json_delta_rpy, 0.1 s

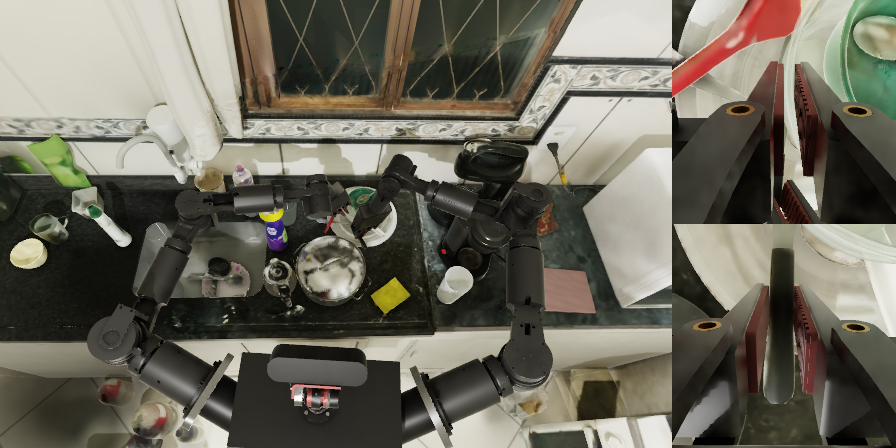R 500 -93 226, 12 15 -98, 41 -91 -9, 14. L 574 -36 246, 30 -23 -92, 54 -75 37, 6. Camera -131 -18 1432, 48 1 -88, 5 -100 2

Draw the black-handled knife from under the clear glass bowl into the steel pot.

{"right": {"position": {"x": -4.1, "y": -2.5, "z": 0.8}, "grip": 0.11}, "left": {"grip": 0.01}}
